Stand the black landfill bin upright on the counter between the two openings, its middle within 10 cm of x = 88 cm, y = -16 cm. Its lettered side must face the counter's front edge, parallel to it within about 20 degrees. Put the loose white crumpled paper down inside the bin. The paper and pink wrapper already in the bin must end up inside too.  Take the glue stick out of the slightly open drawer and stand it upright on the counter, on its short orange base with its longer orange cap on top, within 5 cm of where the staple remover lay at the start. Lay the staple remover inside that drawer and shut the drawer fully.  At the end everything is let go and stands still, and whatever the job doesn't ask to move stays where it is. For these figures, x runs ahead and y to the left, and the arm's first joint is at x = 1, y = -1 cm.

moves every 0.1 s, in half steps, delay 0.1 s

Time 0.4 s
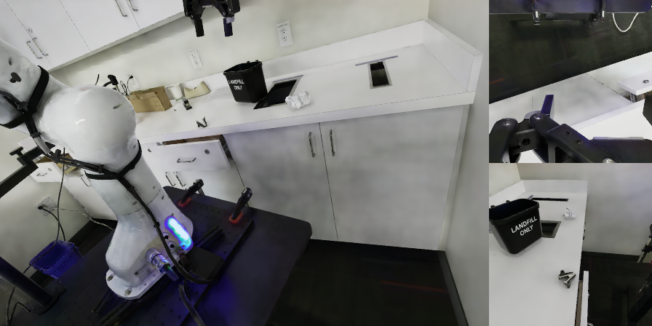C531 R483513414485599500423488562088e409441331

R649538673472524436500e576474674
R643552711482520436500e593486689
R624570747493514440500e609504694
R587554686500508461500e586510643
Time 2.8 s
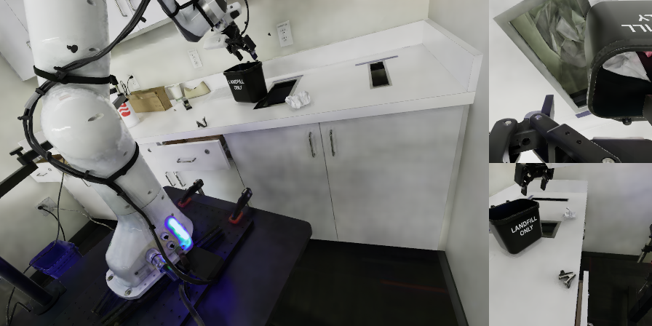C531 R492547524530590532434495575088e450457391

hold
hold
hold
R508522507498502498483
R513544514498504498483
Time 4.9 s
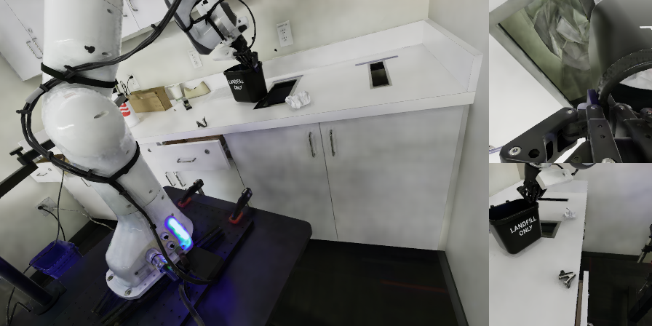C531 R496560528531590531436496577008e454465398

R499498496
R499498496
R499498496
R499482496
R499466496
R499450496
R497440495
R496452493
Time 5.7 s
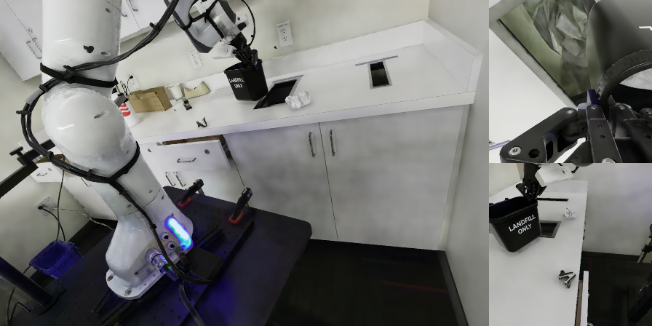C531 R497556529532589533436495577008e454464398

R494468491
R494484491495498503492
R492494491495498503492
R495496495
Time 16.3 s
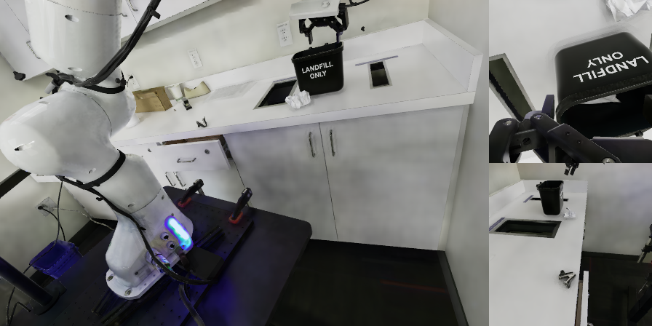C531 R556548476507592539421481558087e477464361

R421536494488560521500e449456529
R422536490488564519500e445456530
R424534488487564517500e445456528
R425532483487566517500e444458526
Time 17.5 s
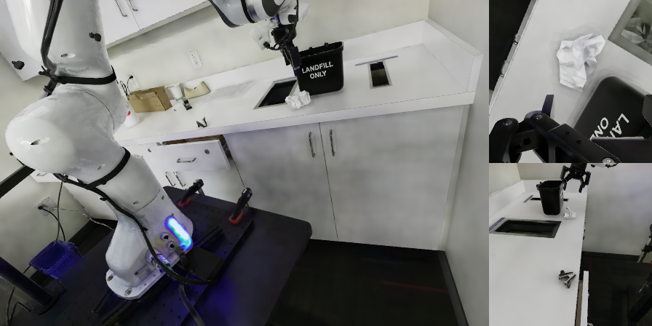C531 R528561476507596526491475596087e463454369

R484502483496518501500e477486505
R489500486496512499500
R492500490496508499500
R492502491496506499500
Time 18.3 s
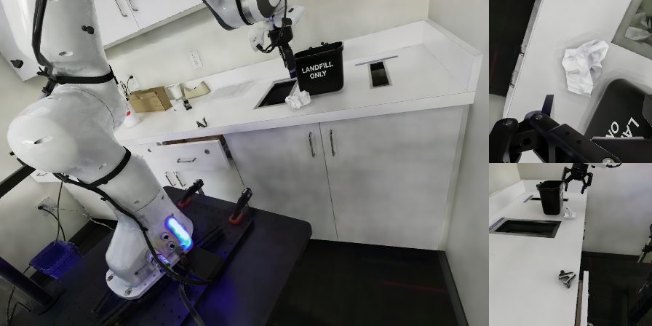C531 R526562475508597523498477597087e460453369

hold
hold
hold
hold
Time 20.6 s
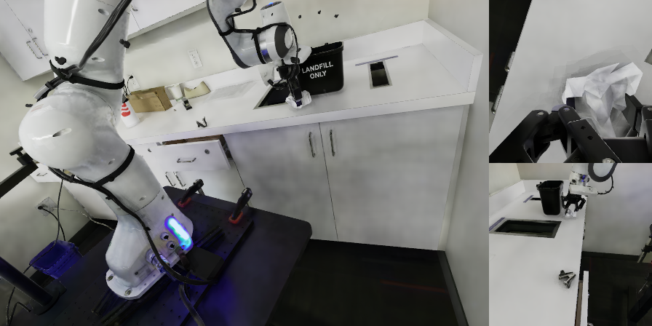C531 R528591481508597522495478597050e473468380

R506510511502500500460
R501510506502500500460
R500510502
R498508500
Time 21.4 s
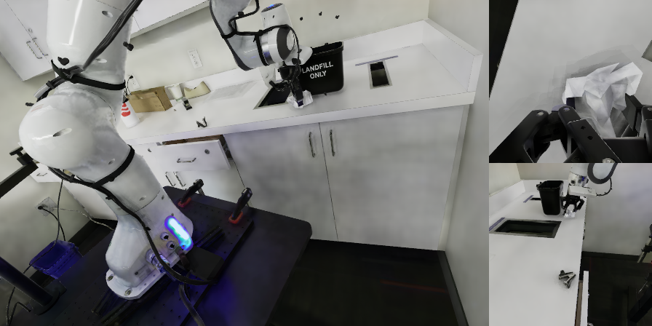C531 R529592482509597524494477597050e474469379

R494368491505454495490
R496336480505448495490
R491322469503446495490
R485364466499460496490
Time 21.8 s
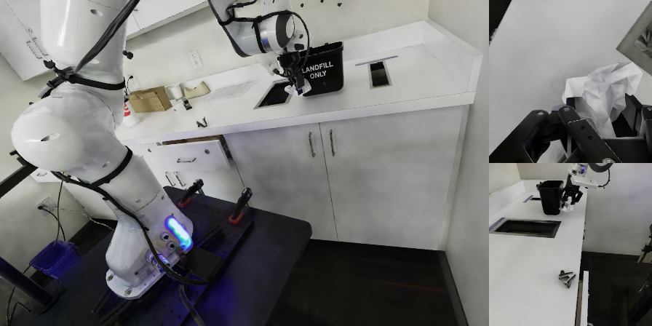C531 R530575485506595531472471592050e474465373

R478370466499458496490
R473414469498470498490
R472442473496478499490
R476466472494488501490
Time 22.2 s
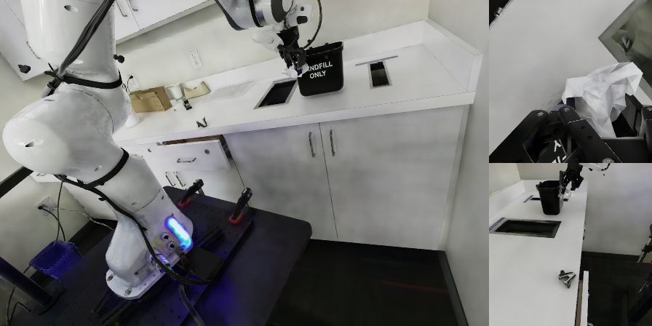C531 R531561483504594534459471586050e471461367

R474478475494492501490
R475480477494492501490
R477480476494494501490
R481478478496496501490
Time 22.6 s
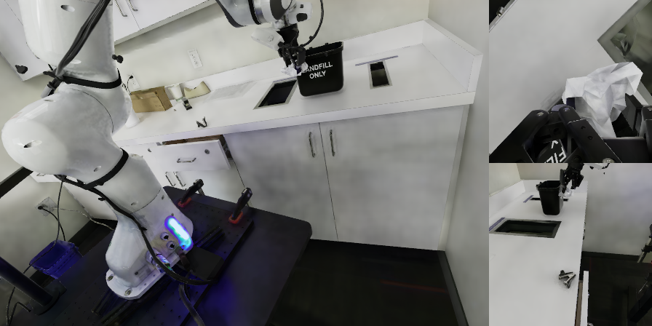C531 R529561483502594533456471585050e470459366

R488482480
R495488485
R498496492
hold
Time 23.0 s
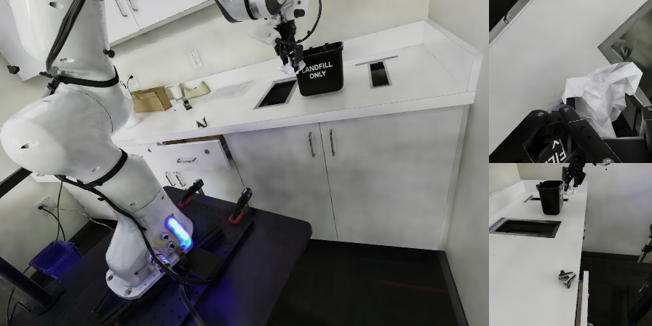C531 R527558480502595531455473585050e468457365

R501502504
R503502505
R503502505
R503502505
R504502507
R504502507
R504502507
R504502507
R511456514
R519412521502498500490
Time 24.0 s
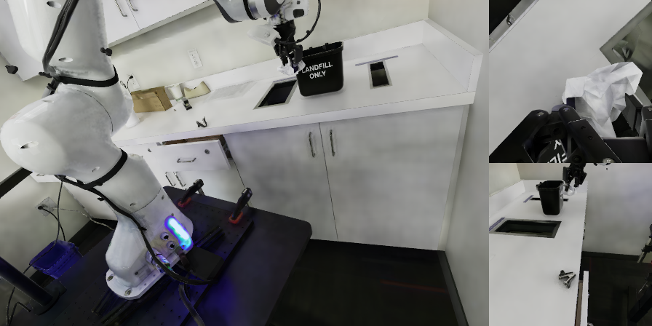C531 R528558480502595532456473585050e467456365

R534396536503482497490
R544400544503468495490
R551432546503456495490
R552462554505450497490
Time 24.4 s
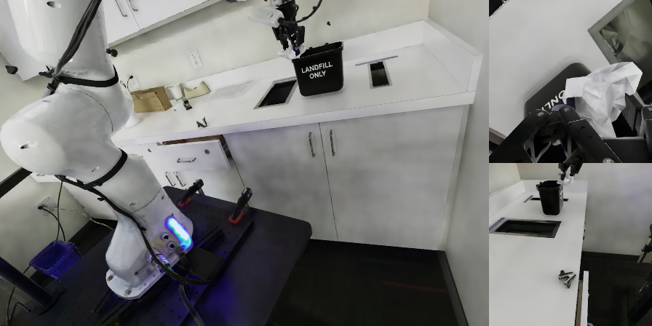C531 R533543485502594533445473579050e469458366

R554492560508448498490
R557506564508448498490
R561512565507448496490
R563512564507448494490
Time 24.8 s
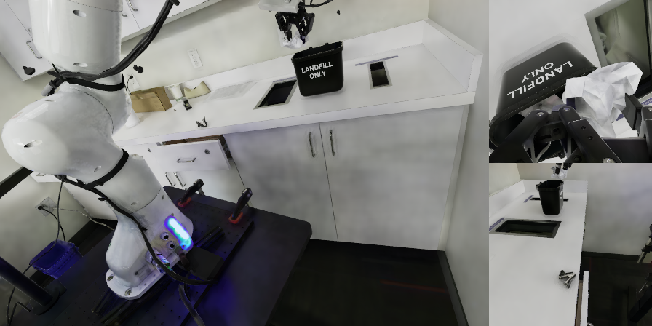C531 R539540492494593537426471561050e476466369

R565512564507448492490
R566510561507448492490
R562526558505450493490
R559542557501454494490
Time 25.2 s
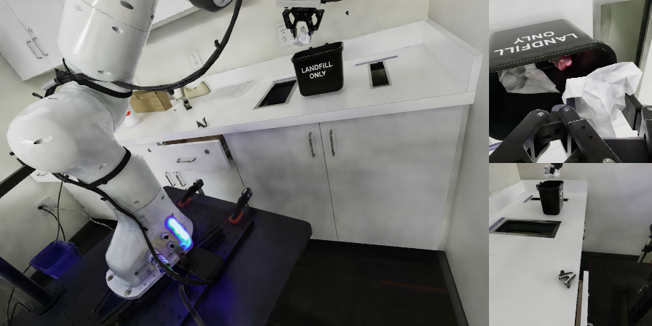C531 R546541499485591539412470537050e482480378

R542570542495468497490
R525592531491482498490
R512604520489494498490
R508606509487498497490
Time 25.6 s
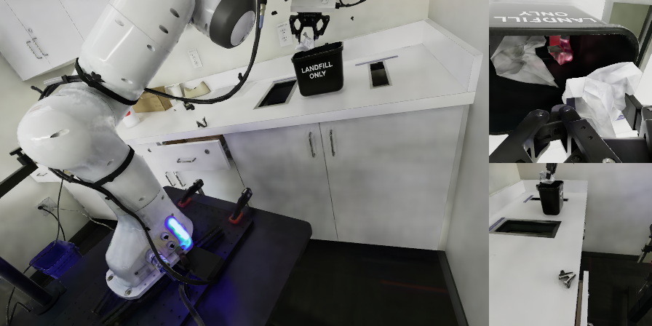C531 R548551505479591535408469525050e484493389

R510574500489500496490
R512570499489500494490
R510576500489502494490
R511570502488502492490
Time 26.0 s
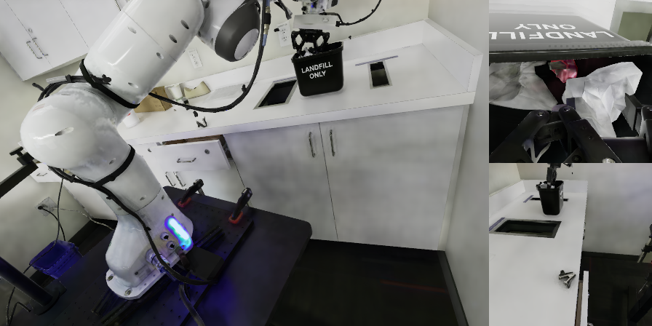C531 R547563505477592532409468525050e485499392

R511570502490502492490
R515564503494502491490
R519560504496502491490
R521560502496502491490
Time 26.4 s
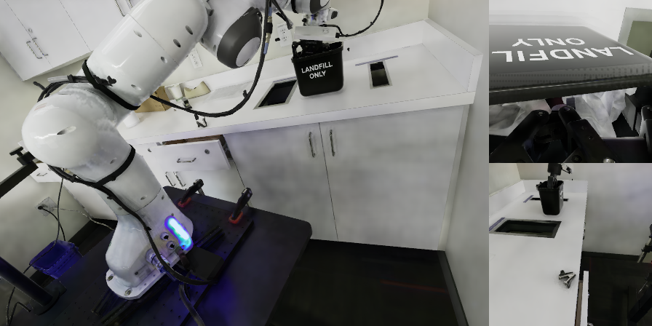C531 R546571505476592530409468526050e485502393

R519548502496502491490
R517532503496502491490
R517518503496500489490
R517512503496500489490
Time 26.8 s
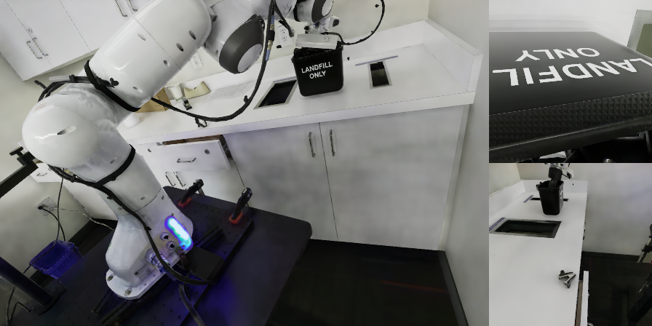C531 R546576505475592530409467526050e485505393

R517510503496500489490
R517510503496500489490
R515508503496502491514
R511506502497502495513
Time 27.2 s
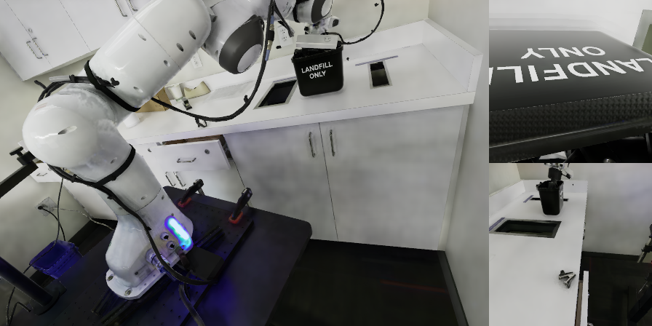C531 R547577505478593528408471526050e485505394

R506502501500502498513
R504502499500502500508
R503502497
hold
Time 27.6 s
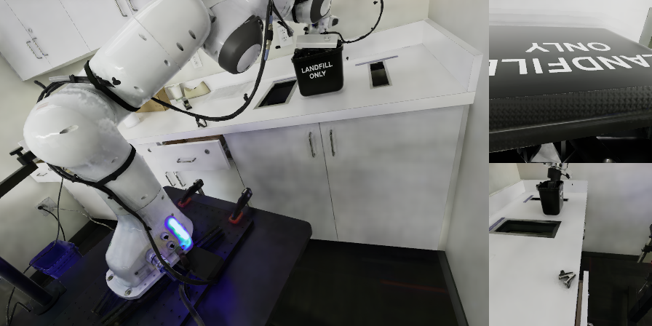C531 R548577506480594528407472526063e484505394

hold
hold
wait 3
R503466493502500500500
R508430488506500499500
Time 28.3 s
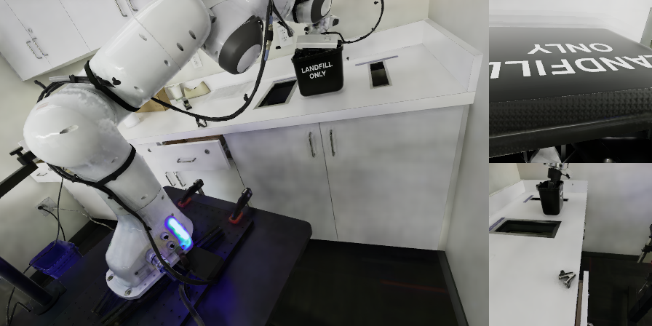C531 R549577506480594528408472527063e485504394

R512392479508500498500
R510364471508500498500
R499348459508498498510
R485344450508496498510
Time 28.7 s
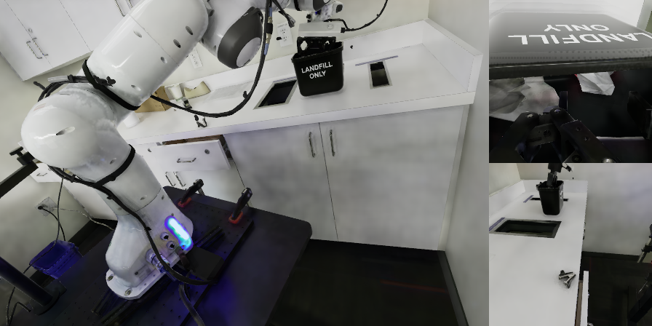C531 R554562505484592535407474527064e485498390

R458358429510488500523
R440372411512482497515
R425410399513474495514
R420446394511468494505
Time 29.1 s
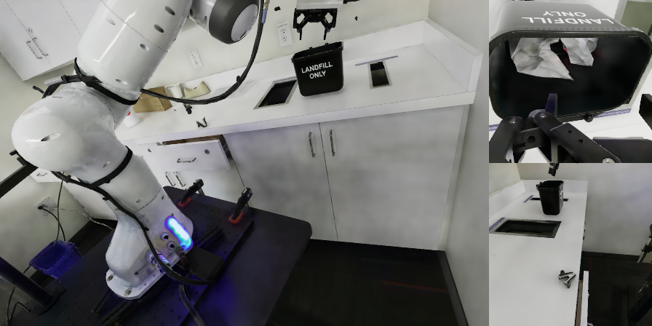C531 R553540497484589542406473521088e486486377

R419478401509468494500
R429496425505474495500
R434500440507478494500
R441496451507480494500
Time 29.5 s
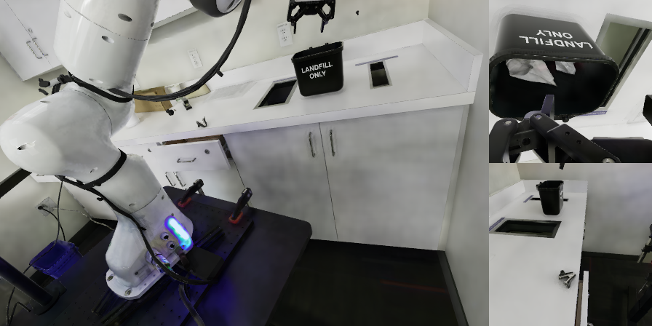C531 R547537486481587545404475509088e486476361

R443490455507480494500
R452488455505482495500
R457486460503486497500
R460488466503488497500
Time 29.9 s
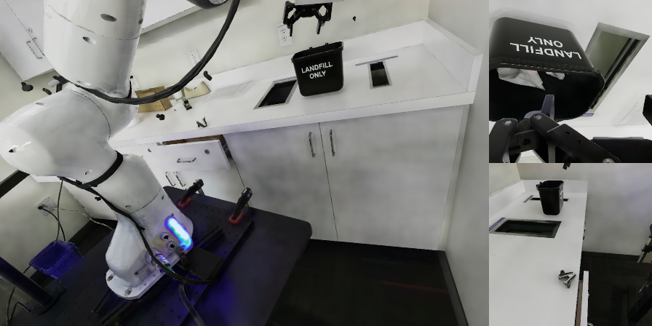C531 R543536481479586547403476501088e485474354

R463488471503488495500
R464488473503488495500
R464488473503488495500
R466488475501490496500
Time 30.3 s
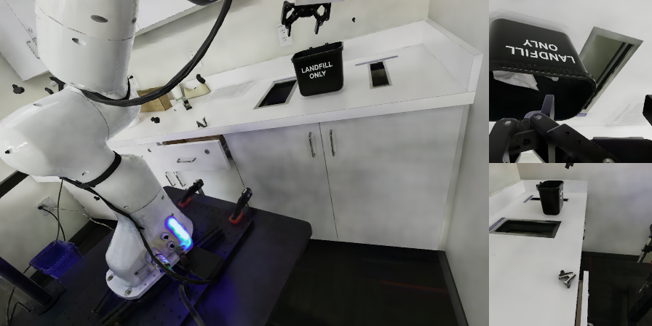C531 R541535479478585548403477497088e484472350

R471490480502492498500
R474492485500494498500
R477494489500494498500
R478492490500494498500
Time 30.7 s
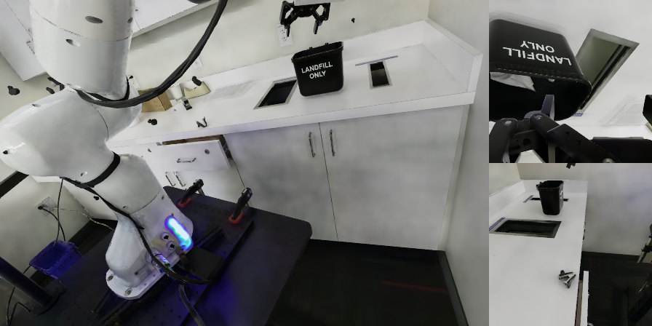C531 R540535477478585548403477496088e483471348

R478492490
R481492490
R488494490
R494496493
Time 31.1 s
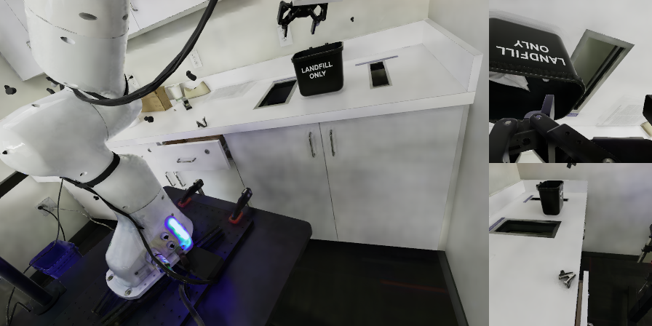C531 R538534477477585547403477493088e482470348

hold
hold
hold
R503502503
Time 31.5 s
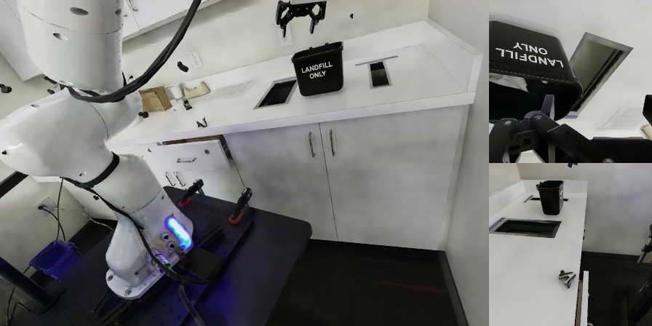C531 R537534476478586547403478493088e481468348

R503502503
R503502503
R503502503
R503502503
R503502503
R503502503
R503502503
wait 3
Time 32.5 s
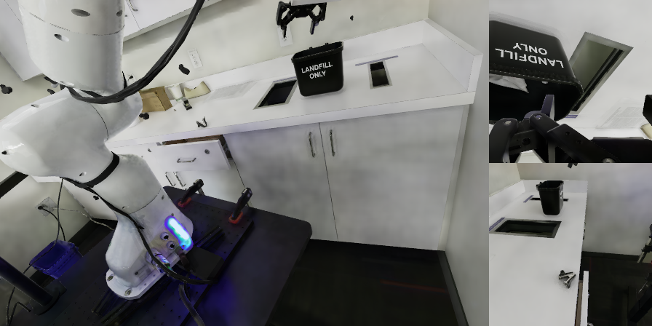C531 R537534476477585547403478493088e481469348

R502496502
hold
hold
hold
hold
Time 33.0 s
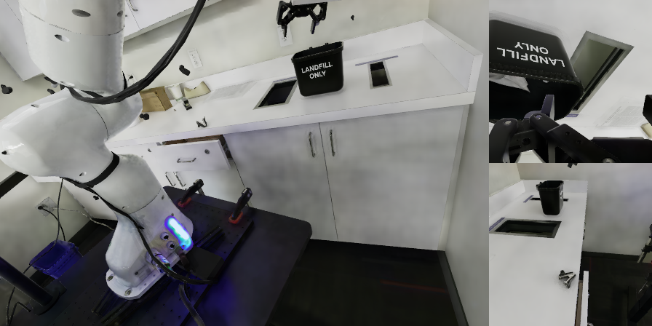C531 R538534476477585548403478493088e481469348

hold
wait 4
R496508499e500498498
R485528497500494498500e501502494
R467558497503486495500e503504487
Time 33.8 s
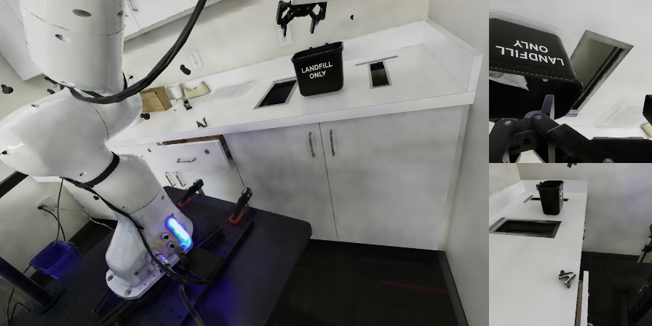C531 R537534476477585547403478493088e482469348

R443592494505476493500e505510476
R418622489510468490500e509514465
R392642482514462489500e511518455
R367650471517456486500e511520445
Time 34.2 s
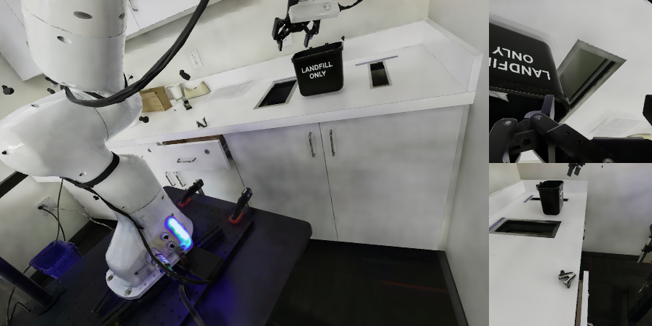C531 R527548477472584546404481477088e483471346

R341648464521452485500e509522437
R317636457528450486500e506524433
R296620454532448487500e503524430
R282598448536448486500e501524428
